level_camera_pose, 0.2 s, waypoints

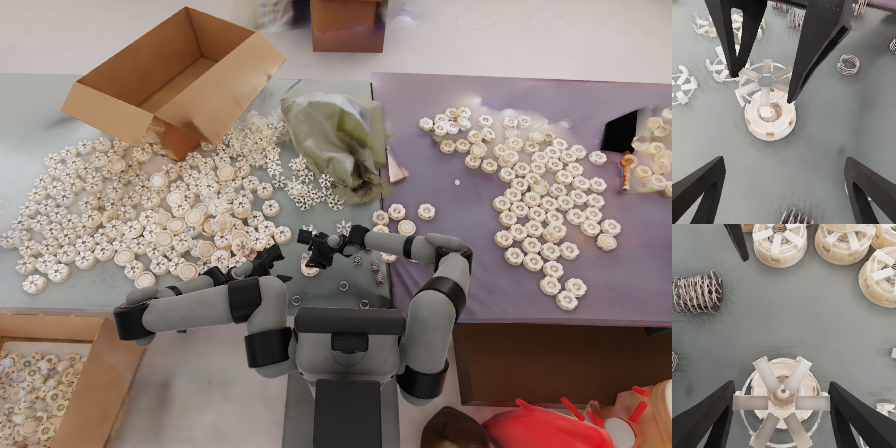R -87 1153 575, -64 77 3, 12 6 99, 59. L -164 1129 523, 74 59 31, 38 0 -92, 76. Camera 1233, 0 85 52, 100 0 0
R478788394436577503512506599059 L459782381574559531538500408076

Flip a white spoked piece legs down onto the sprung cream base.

R478790394441581505511502599054 L459783380572562531539500408077
